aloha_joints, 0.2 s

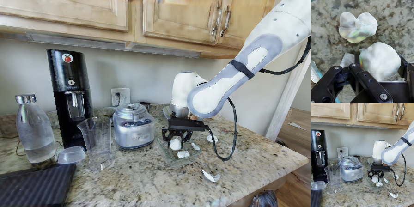R joints 19 41 13 -103 -13 145 61, 558 336 29, 0 0 -100, 39 92 0, 57. Camera 187 621 389, 86 -39 -31, -40 -92 5
[0.326, 0.721, 0.227, -1.798, -0.228, 2.539, 1.072, 0.65]

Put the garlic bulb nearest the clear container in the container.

[0.333, 0.748, 0.221, -1.769, -0.234, 2.540, 1.076, 0.19]
